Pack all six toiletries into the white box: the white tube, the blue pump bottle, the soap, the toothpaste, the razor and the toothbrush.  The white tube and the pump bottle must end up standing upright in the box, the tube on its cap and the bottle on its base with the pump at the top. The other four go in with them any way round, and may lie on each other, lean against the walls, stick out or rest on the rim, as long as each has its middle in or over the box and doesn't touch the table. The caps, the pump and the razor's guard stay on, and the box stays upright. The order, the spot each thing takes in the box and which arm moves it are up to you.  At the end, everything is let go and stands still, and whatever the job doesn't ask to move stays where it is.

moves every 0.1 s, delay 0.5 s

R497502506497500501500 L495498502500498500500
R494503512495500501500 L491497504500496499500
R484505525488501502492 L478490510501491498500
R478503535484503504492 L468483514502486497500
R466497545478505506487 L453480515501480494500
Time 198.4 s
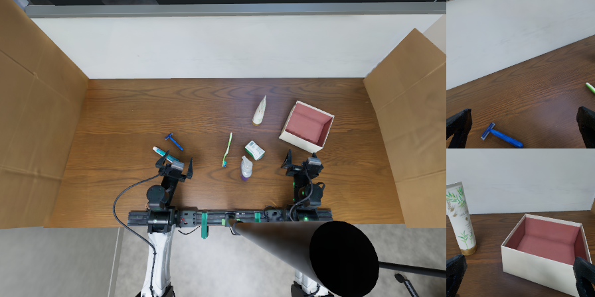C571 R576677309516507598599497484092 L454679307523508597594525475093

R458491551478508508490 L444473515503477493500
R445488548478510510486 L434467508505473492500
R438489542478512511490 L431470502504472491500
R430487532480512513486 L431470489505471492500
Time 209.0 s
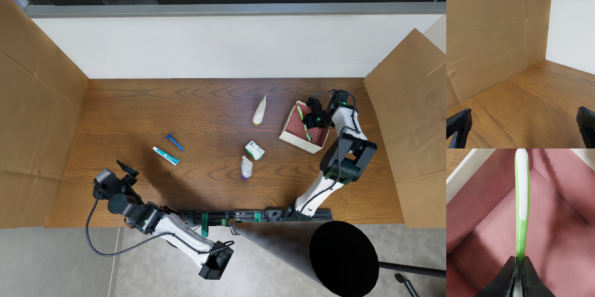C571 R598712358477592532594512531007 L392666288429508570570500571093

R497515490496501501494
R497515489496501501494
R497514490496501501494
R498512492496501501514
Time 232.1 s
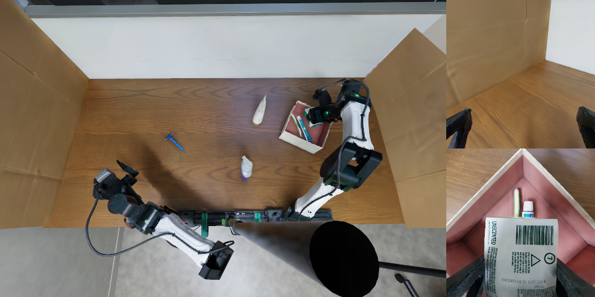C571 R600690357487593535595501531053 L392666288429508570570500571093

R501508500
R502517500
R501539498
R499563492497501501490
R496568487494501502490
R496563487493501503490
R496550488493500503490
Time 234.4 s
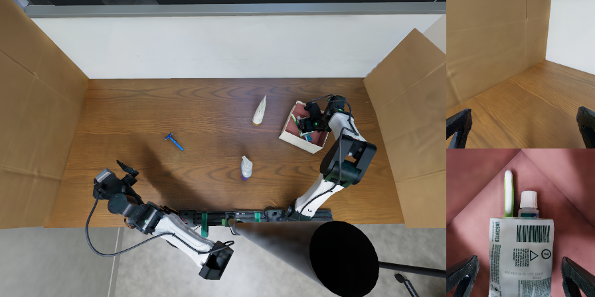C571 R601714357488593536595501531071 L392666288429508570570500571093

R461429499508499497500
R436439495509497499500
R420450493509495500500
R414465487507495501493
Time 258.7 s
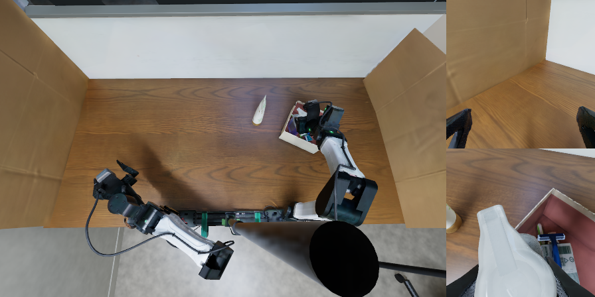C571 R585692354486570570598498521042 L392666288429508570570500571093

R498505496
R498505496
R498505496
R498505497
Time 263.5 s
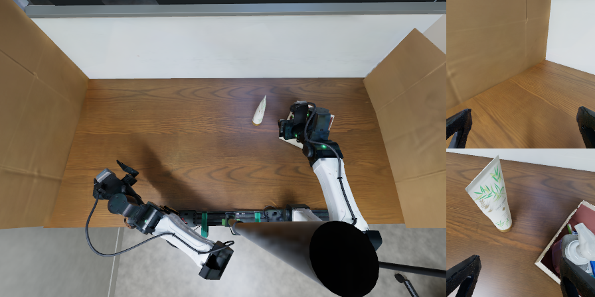C571 R554665340489566574599500515067 L392666288429508570570500571093

R514507516505519498500
R512500509504512498500
R510496504503508499500
R508496503502505498500
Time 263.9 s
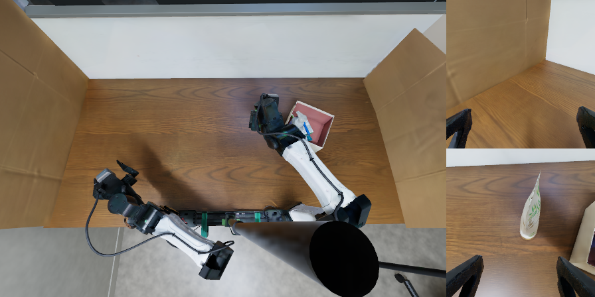C571 R533667347509569572599499488063 L392666288429508570570500571093

R507499502501504498500
R506500502501503497500
R506501501500502498500
R504502501
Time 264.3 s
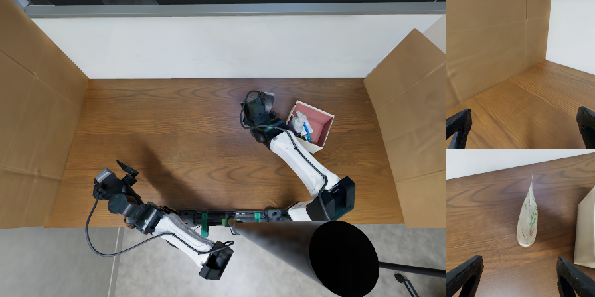C571 R535669350519567572597500474063 L392666288429508570570500571093

R503501500
R502501500
hold
hold
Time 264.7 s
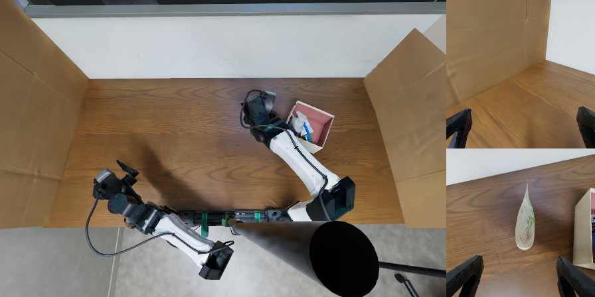C571 R536668350522566572596499472063 L392666288429508570570500571093

R502505504
R503509507500501500500
R507520517
R512530525
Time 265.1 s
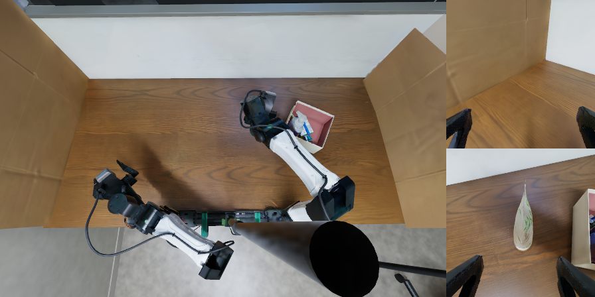C571 R536668351522566572596498472063 L392666288429508570570500571093

R516541531497500498500
R515551531494498497500
R511547524493496497500
R508538516494496498500
R503523507496495499500
R501515501497496499500
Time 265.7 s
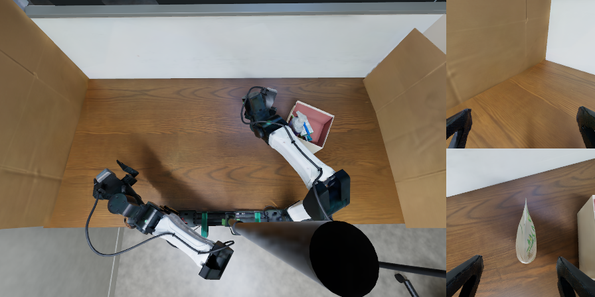C571 R539672360524562575594503467063 L392666288429508570570500571093

R500511497497496499500
R500511496497497499500
R500512496497497499500
R500512496497497499500
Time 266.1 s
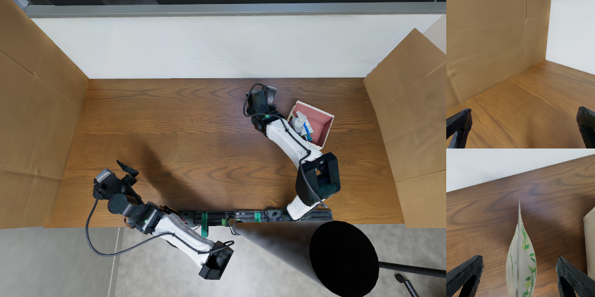C571 R542683368525564573594500467063 L392666288429508570570500571093

R501511496496498499460
R501507497497499500460
R501504498499499500467
R500504498499499500481
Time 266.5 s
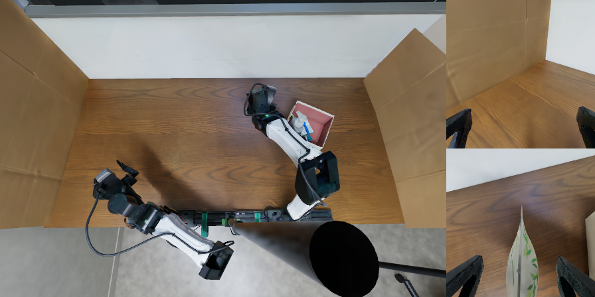C571 R542683369524564573595500468063 L392666288429508570570500571093

R500504498499499500482
R500504498498500500483
R499481502503500501483
R498457507508501503490
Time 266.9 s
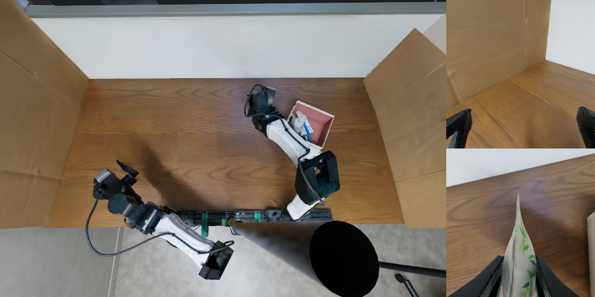C571 R542684368523565572595499470027 L392666288429508570570500571093

R501438507509501503490
R504420508510501504490
R517408520513501503490
R530399532515501503490
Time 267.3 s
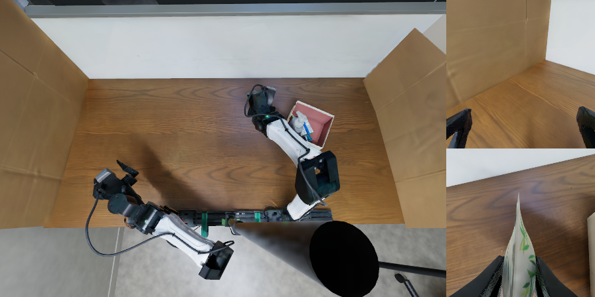C571 R542684368523565573595499470026 L392666288429508570570500571093

R545401535515501502490
R553410534514501500490
R557428527511499499490
R559441521508498498490
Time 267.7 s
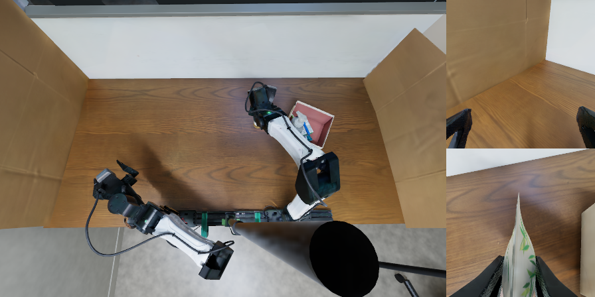C571 R544679368523570568596497471026 L392666288429508570570500571093

R562452507507497498490
R564455497508496498490
R563460485508496498490
R561461476509495497490
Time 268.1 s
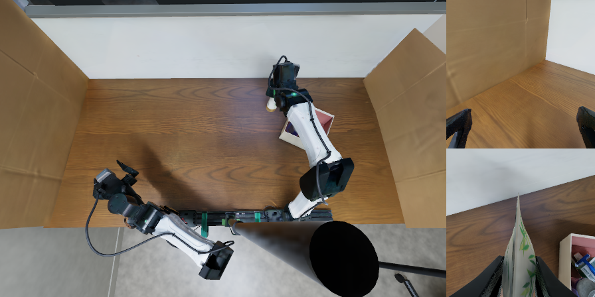C571 R562657377524565572595501468026 L392666288429508570570500571093

R557464468510495497490
R554465465510495496490
R552465467509495497490
R550465472507494497490
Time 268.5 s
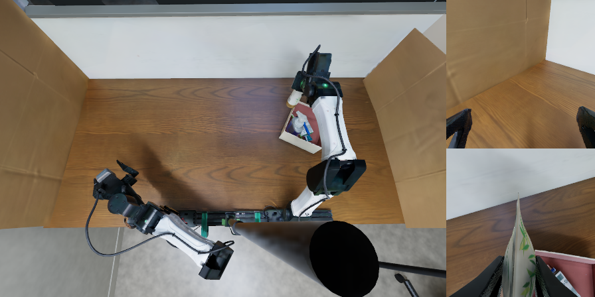C571 R587656378525568569594499467026 L392666288429508570570500571093

R536464482506494498490
R522463491504494498490
R508457503508494497490
R501457512511494496490
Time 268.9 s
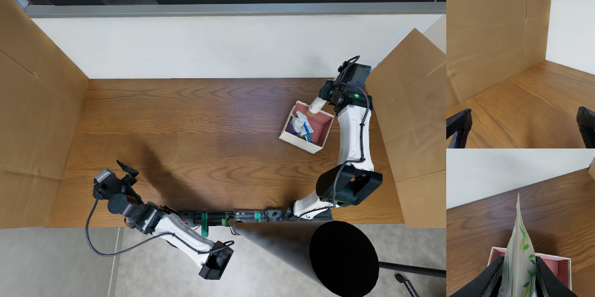C571 R610658366526569568594500465026 L392666288429508570570500571093

R498463510510496496490
R500465508509498496490
R501465508509499496490
R502465508509499496490
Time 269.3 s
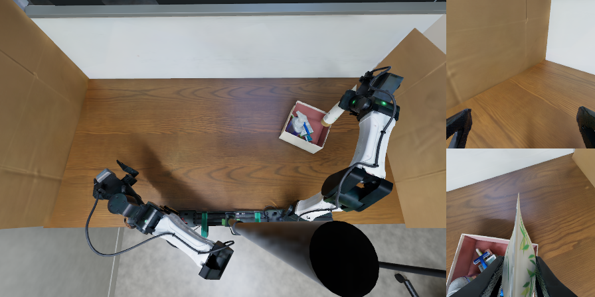C571 R622658359522573565594500467026 L392666288429508570570500571093

R501469506508499496490
R500479504505500497490
R500487501503500498490
R500491500
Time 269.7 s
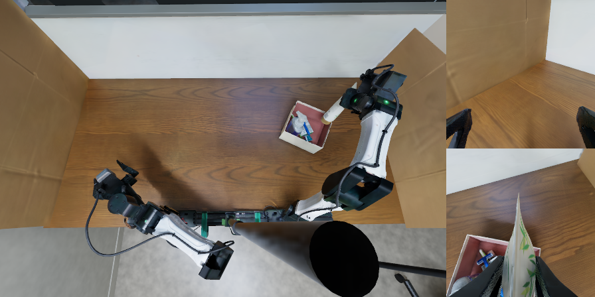C571 R621656360520572567595501470026 L392666288429508570570500571093

R500494500
R499495500
R499495500
R499496499
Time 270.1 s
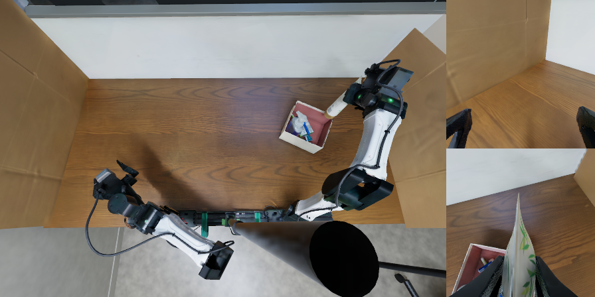C571 R621650362522568571596500471026 L392666288429508570570500571093

R500496499
R500497499
R500497499
R500497499
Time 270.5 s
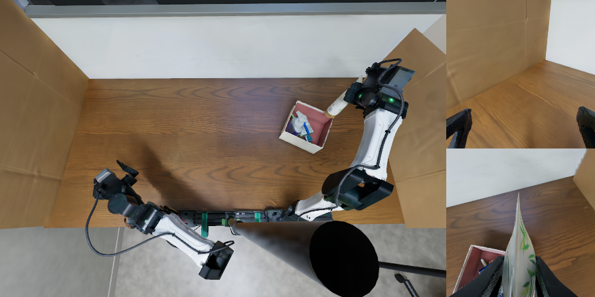C571 R622649362522567571596500470026 L392666288429508570570500571093

R500498499
R500498499
R500498499
R500498499
R500498499
R500498499
R500498499
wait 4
R500506500
R500511500
R498528496
R494549491497500502490
R495568491494500504490
R497577493493500504490
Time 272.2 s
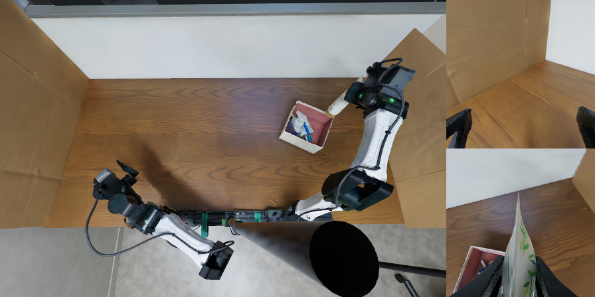C571 R622648362522566572595500470026 L392666288429508570570500571093

R498576494493500504490
R498573493493500504490
R498574493492500505490
R498585493488500507490
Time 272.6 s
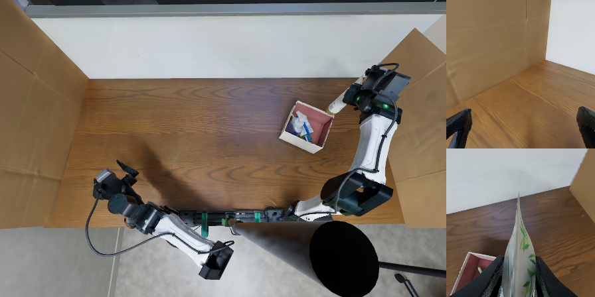C571 R622654362524561575595499470026 L392666288429508570570500571093

R498589493485500508490
R499593493483500509490
R498593491481500510490
R497593490479500511490
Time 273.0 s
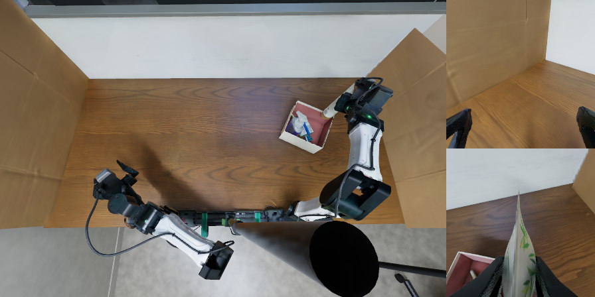C571 R622661363526554580595497470026 L392666288429508570570500571093

R496593488478500512490
R496593488478500511490
R496593489479500511490
R496593488478500511490
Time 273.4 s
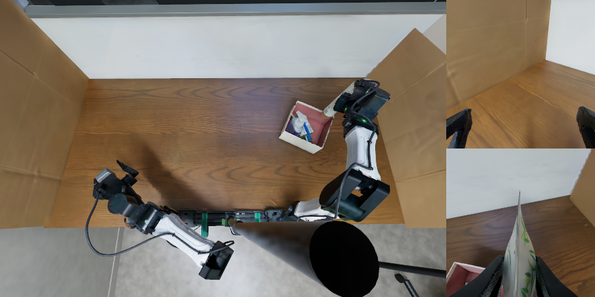C571 R623661365528548583595496470026 L392666288429508570570500571093

R496593488478500512490
R496593488478500512490
R496593488478500511490
R496593488478500511490
R496593488478500512490
R496593488478500512490
R496593488478500511490
R500500500500500500490
hold
R500505500
R500506500
R501494501500500500490
R502483503502500499490
R501477501
R499476499501500500490
R492488488497501503490
R485497479494501505490
R485502478495501505490
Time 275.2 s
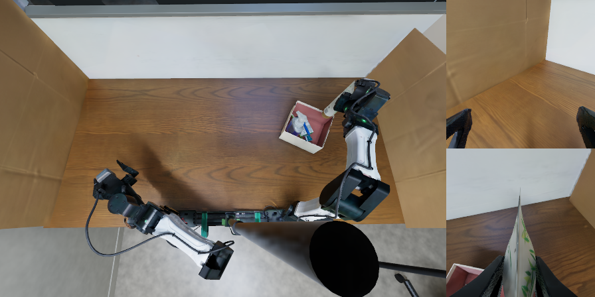C571 R623660365528548583595496470026 L392666288429508570570500571093

R487504482496502505490
R491511490497502505490
R493520495495501505490
R494524498495501505490
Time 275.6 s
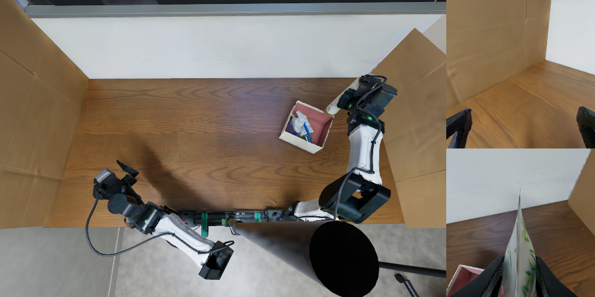C571 R621654362527551582596497471026 L392666288429508570570500571093

R494525499495500505490
R494525499495500505490
R494525499495500505490
R496520499496501504490
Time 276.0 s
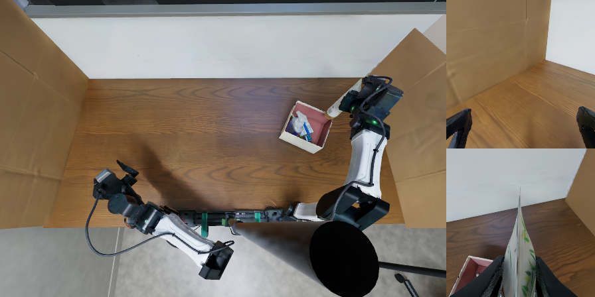C571 R619649358528549582595497470026 L392666288429508570570500571093

R498513500497501503490
R500508500
R501506501
R501505501
R500505501
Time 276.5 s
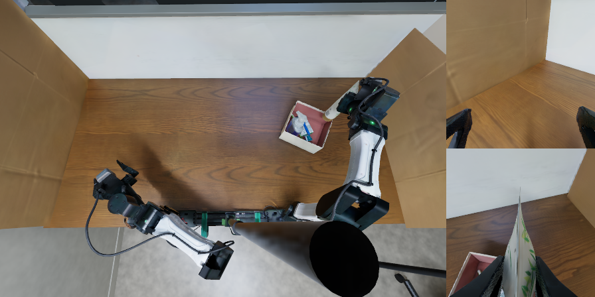C571 R618653357527553581595498470026 L392666288429508570570500571093

R500505501
R500505501
R501504501
R501504501
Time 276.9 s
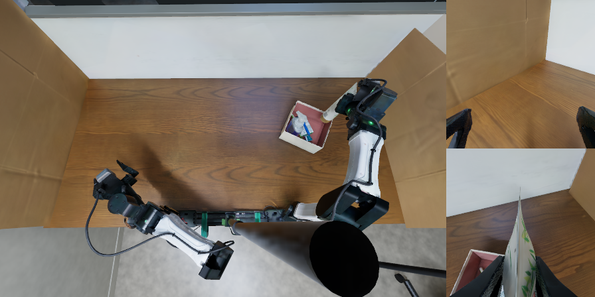C571 R618654357527554580595499469026 L392666288429508570570500571093

R501503501
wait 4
R500504500
R500509500
R500519500
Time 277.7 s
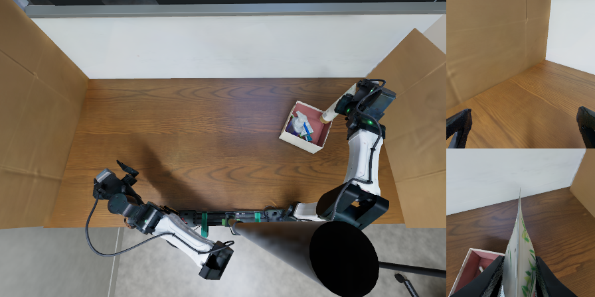C571 R618655357526555580595499469026 L392666288429508570570500571093

R500524500
R500528500
R501529501
R501529502
R501529502
R501530500
R501530500
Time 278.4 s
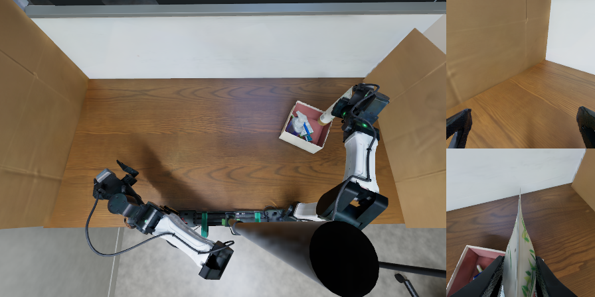C571 R618663357526555580595499469026 L392666288429508570570500571093

R501527500
R501524500
R502518501
R503514502
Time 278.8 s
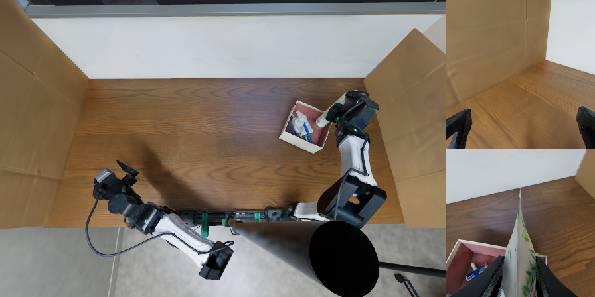C571 R618673357526554580595499469026 L392666288429508570570500571093

R502507502
R502503501
hold
hold
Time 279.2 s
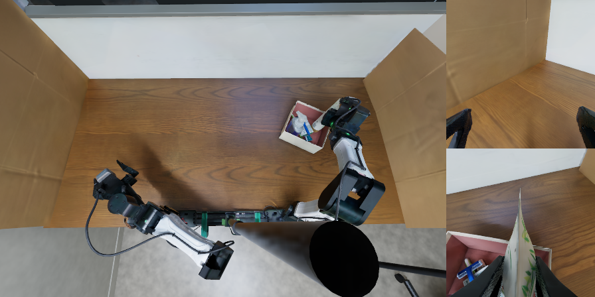C571 R618682358526555579595500469026 L392666288429508570570500571093

hold
hold
hold
hold
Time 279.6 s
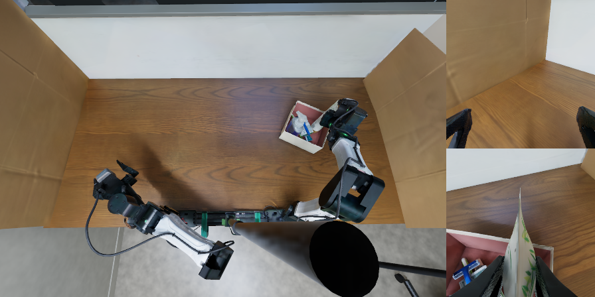C571 R619683358526555579595500469026 L392666288429508570570500571093

hold
R501500499500500500531
R501500499500500500531
R500501499500500500520
R500502498
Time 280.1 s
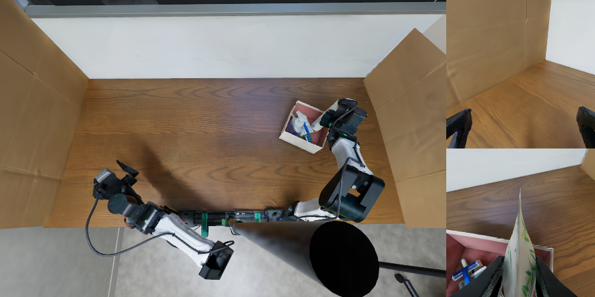C571 R619683358526554580595500469026 L392666288429508570570500571093

R500503498
R499503498
R499503498
R499502499
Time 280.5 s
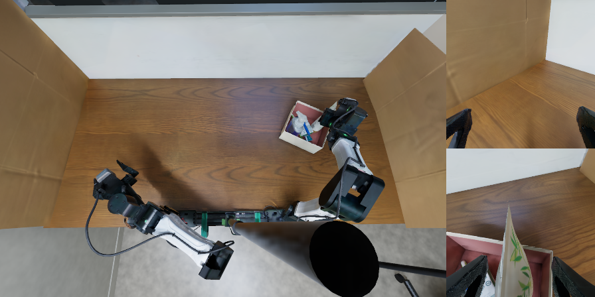C571 R619683359527553580595499469055 L392666288429508570570500571093

R499494497501500500500
R499486496502500499500
R495477487503499498500
R492469477503499498500
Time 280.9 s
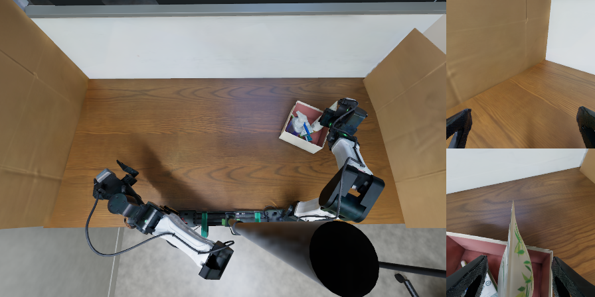C571 R619683358527554580595499469055 L392666288429508570570500571093

R489463466503500498500
R487463460503500499500
R486471453502501499500
R486478448502502500500
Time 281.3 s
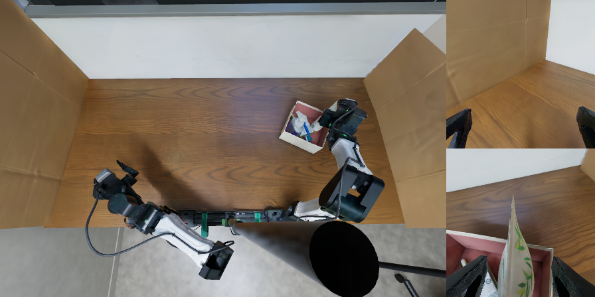C571 R618683357527554580595499469055 L392666288429508570570500571093

R485485439500503501500
R484488433500505501500
R487489446501504500500
R491491462502503500500
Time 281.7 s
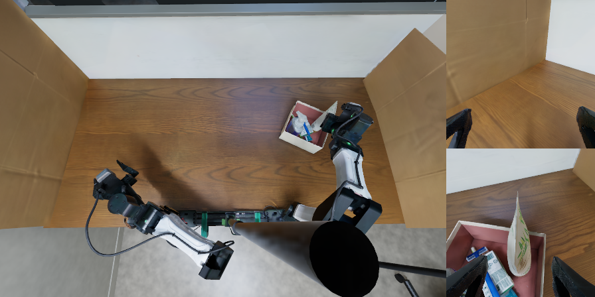C571 R614672344528553580595499467055 L392666288429508570570500571093

R495497481
R497502492
R498501498
R498501499
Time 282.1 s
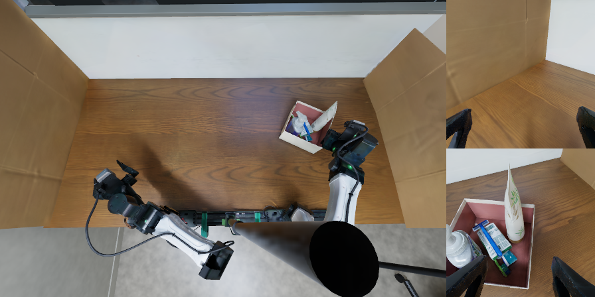C571 R609669322533554577592499461055 L392666288429508570570500571093

R498501499
R498501499
R498501499
hold
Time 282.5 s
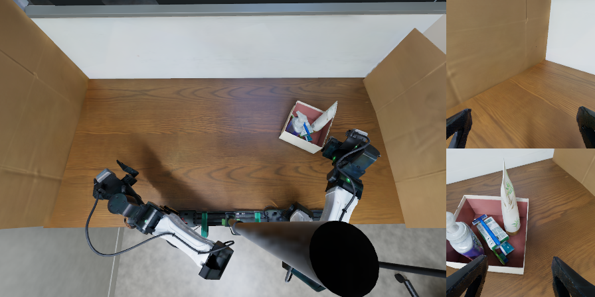C571 R609668318534553577591500460055 L392666288429508570570500571093

hold
hold
hold
hold
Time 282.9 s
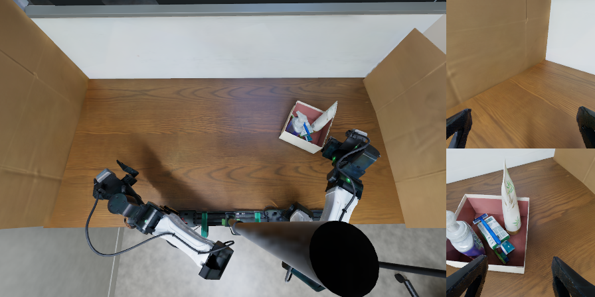C571 R608668318533554577592500460055 L392666288429508570570500571093

hold
hold
hold
hold
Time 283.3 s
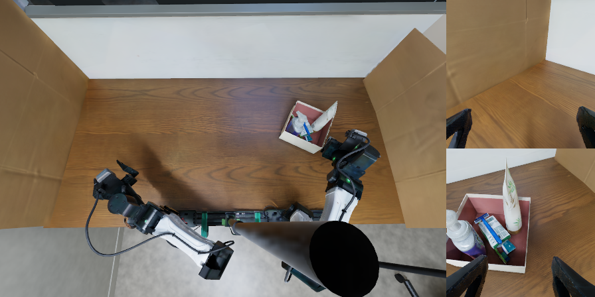C571 R608668317533554578592500461055 L392666288429508570570500571093

hold
hold
hold
hold
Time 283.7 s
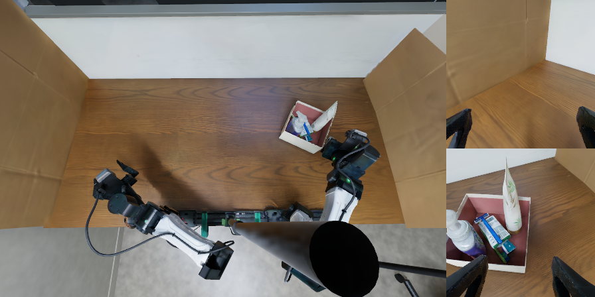C571 R608668317533554578592500461055 L392666288429508570570500571093

hold
hold
